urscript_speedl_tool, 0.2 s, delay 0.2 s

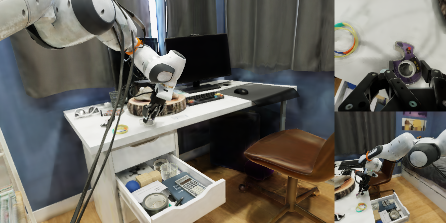R -115 315 988, -47 84 26, 60 8 80, 50. Camera 342, -2 28 96, 100 8 0

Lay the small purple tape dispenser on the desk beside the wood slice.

speedl(in_tool([0.000, 0.000, 0.000, 0.00, 0.00, 0.00]), a=5)
rq_move(227)
